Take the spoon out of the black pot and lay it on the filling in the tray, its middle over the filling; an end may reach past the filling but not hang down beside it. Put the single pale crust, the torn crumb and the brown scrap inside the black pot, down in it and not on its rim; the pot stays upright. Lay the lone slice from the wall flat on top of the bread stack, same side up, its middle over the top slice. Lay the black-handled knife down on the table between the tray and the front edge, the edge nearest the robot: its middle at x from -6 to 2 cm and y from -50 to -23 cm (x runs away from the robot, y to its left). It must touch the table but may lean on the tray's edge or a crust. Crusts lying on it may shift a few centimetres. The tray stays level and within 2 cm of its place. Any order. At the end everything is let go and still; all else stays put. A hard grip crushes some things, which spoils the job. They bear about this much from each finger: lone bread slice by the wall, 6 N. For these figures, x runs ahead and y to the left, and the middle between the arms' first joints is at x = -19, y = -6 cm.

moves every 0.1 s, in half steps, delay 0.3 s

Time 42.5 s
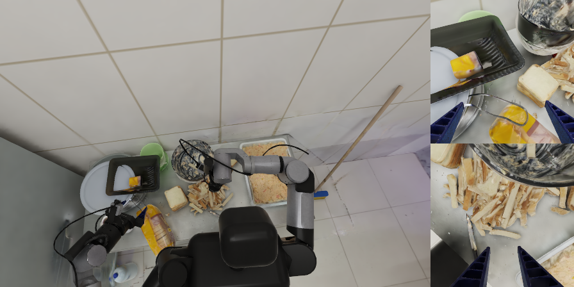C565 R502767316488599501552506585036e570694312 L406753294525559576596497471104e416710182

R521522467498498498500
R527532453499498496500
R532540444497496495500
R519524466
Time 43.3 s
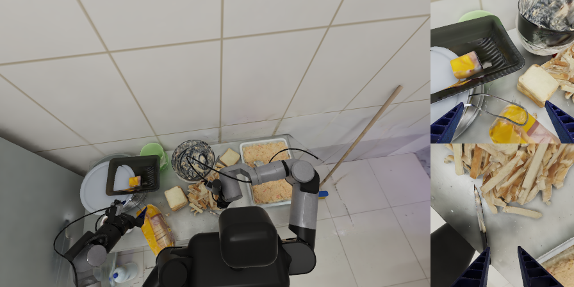C565 R510777300491600497551507586036e575698313 L406753294525559576596497471104e416710182

R513530467
R513544461500496500500
R519550450498492500500
R515532468
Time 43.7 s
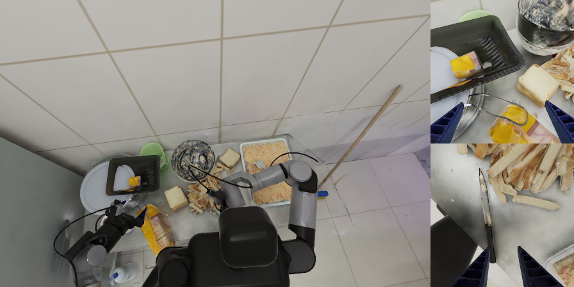C565 R513785292493600496550507587036e576703313 L406753294525559576596497471104e416710182

R512526473
R508528475500498498500
R510526473
R507520481500496500500
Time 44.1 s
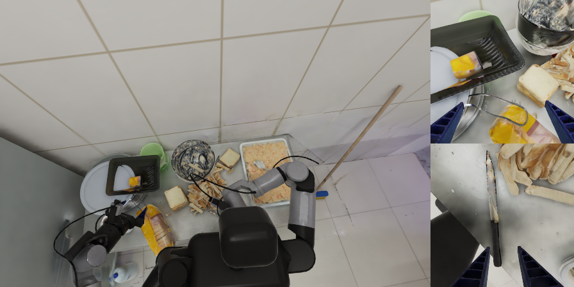C565 R516793285493600496547507588036e575707313 L406753294525559576596497471104e416710182

R506516485
R506514485
R506512489
R503508490
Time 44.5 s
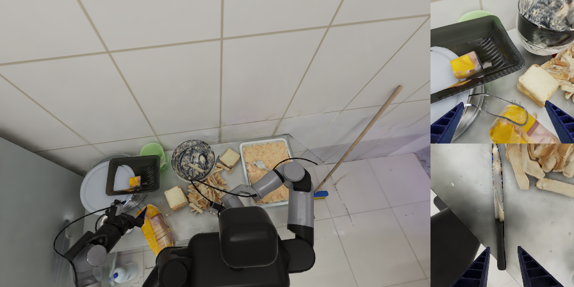C565 R517797281493600496546507589036e574710314 L406753294525559576596497471104e416710182

R503508490
R503508490
R503508490
R503506492500498500500
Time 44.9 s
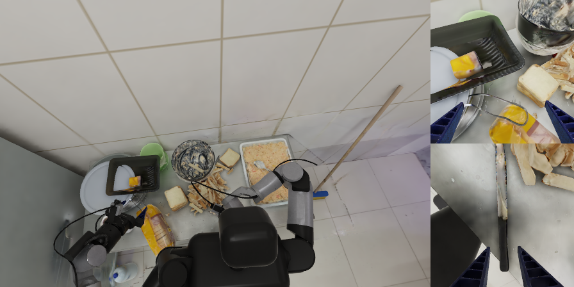C565 R518799280493600496546507589036e573711314 L406753294525559576596497471104e416710182

R503504494
hold
hold
hold
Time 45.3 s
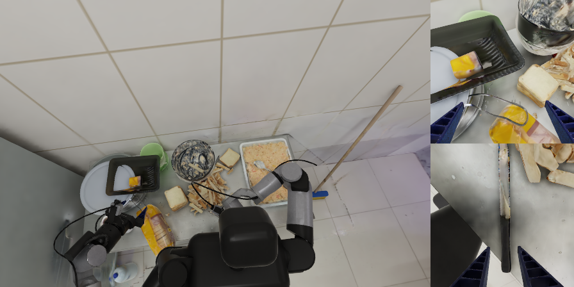C565 R518800278493600496545507589036e573712313 L406753294525559576596497471104e416710182

R502516500
R502530502498502498500
R504530503
R502520502
R502516500
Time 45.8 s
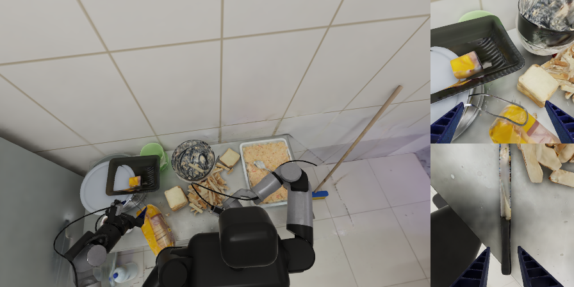C565 R519803278494600495545507589036e573714313 L406753294525559576596497471104e416710182

R500516500
R500514500
R500512502
R500512502
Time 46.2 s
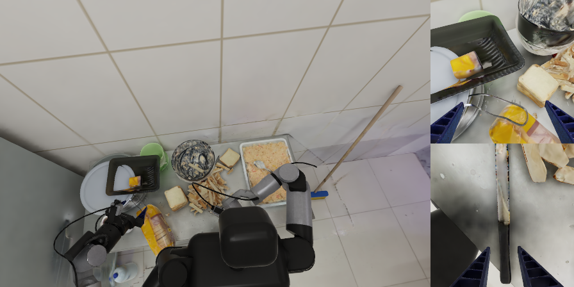C565 R519807278494600495546507589036e573717313 L406753294525559576596497471104e416710182

R500510500
R500510500
R500510502
R502506502500502500464
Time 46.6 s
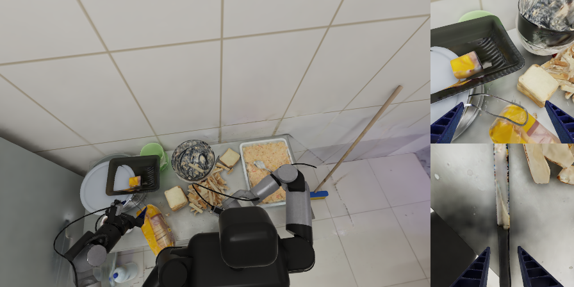C565 R519809278494600495546507589036e573718313 L406753294525559576596497471104e416710182

R502502500500502500464
R500500500500500500479
R500500500500500500486
R500500500500500500486
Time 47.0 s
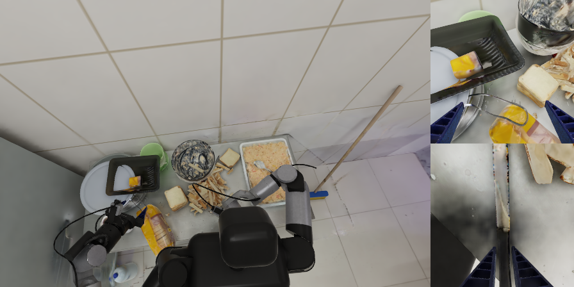C565 R519810279494600495546507588015e573719313 L406753294525559576596497471104e416710182

R500500500500500500486
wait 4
R502480500
R504460501
R515446506500492498490
R531442508497486495490
R557442512495478493490
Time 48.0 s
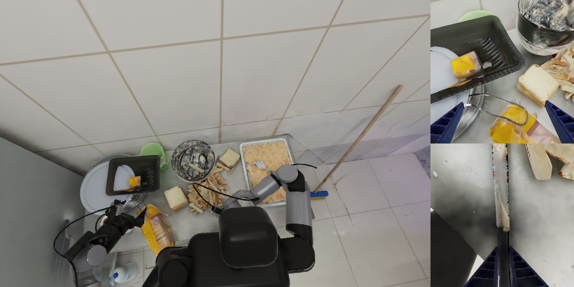C565 R520805278495600494545507589015e575715313 L406753294525559576596497471104e416710182

R578444517495474491490
R579464515497480495490
R569482514498486500490
R568490507496488499490
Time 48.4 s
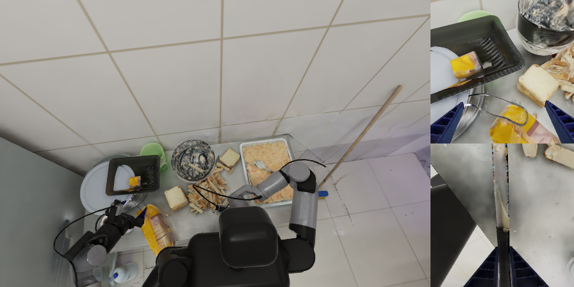C565 R532795280501599490533509594015e583708312 L406753294525559576596497471104e416710182

R568496507496490499490
R570500508496490501490
R570502508496490501490
R572504508498492502490
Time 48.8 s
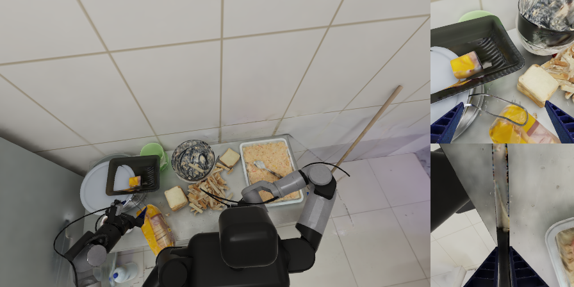C565 R546792283503599488523511597015e599702306 L406753294525559576596497471104e416710182

R570504508498492502490
R570504506498492502490
R570508508497492504490
R570512508497490504490
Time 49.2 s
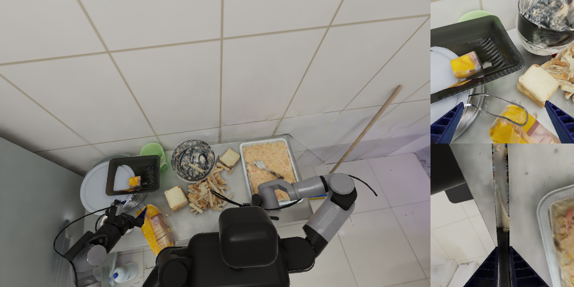C565 R561793285502599486515514598015e615699295 L406753294525559576596497471104e416710182

R569514510500490502490
R567522509502490502490
R564530507504488503490
R558530504504488503490
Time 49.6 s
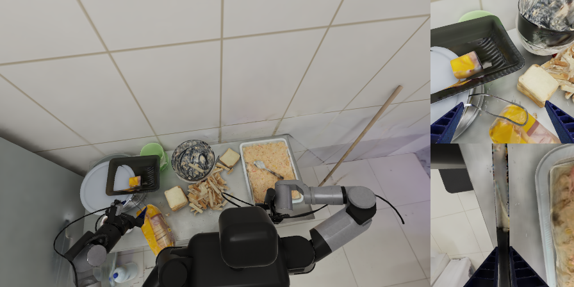C565 R575795287501599485505515599015e626696282 L406753294525559576596497471104e416710182

R536518501500494502490
R524520501502496500490
R522526505506492503490
R522526499504492503490
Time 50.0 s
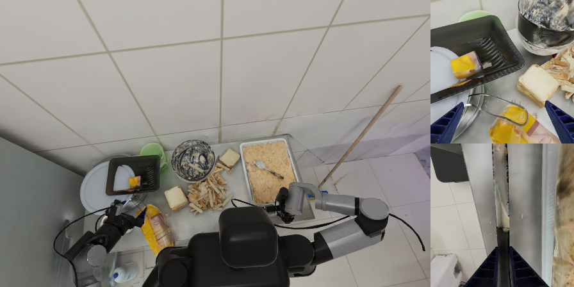C565 R586800288500599487496513599015e631695272 L406753294525559576596497471104e416710182

R518522500502494500490
R512514502
R506512501502498500490
R504514501504496503490
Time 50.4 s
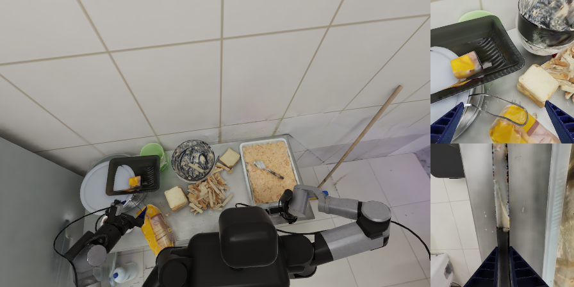C565 R590805288499600490490510599015e632695270 L406753294525559576596497471104e416710182

R500512498
R502510498
R502510502502498500490
R502510500
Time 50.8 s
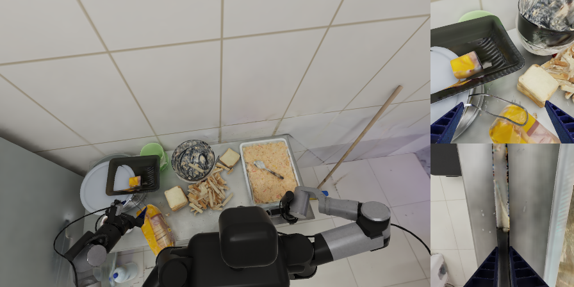C565 R590808288498600492488508599015e633695269 L406753294525559576596497471104e416710182

R502510498500498500490
R502506500
hold
hold
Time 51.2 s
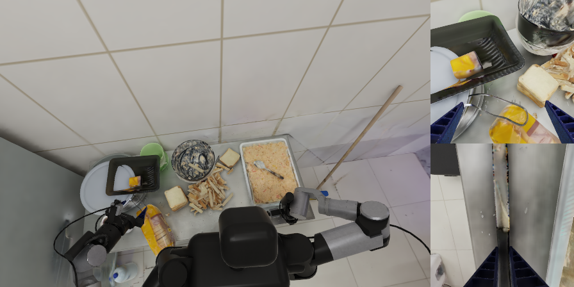C565 R591810289498600492486507599015e633696270 L406753294525559576596497471104e416710182

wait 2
R500500500500500500520
R500500500500500500520
R500500500500500500515
hold
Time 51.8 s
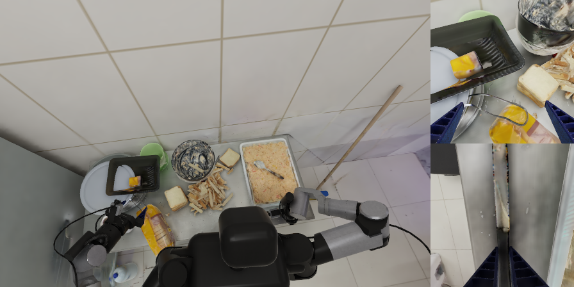C565 R591810289498600492486507599019e633696270 L406753294525559576596497471104e416710182

hold
hold
hold
R500476502498500502500
